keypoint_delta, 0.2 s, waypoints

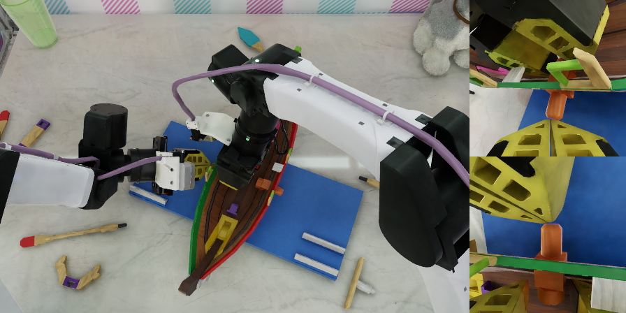R -13 646 303, -25 95 -17, 39 26 88, 29. L -71 650 324, 91 37 19, -4 53 -85, 0. Camera 714, -2 89 46, 100 2 0

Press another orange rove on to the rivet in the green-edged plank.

R503501500500498494504501502 L498500502501498500501498500
